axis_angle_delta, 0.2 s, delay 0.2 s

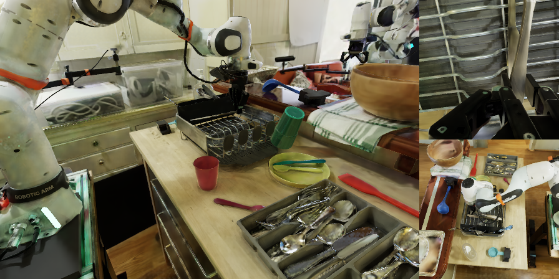R 709 81 126, -1 0 -100, 12 99 0, 20. Camera 187 -644 428, 41 80 -44, 87 -48 -5

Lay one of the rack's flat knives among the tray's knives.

position: 0.2 -0.9 2.6; rotation: 0.69 -0.61 -0.39 0.2; gripper: 0.0
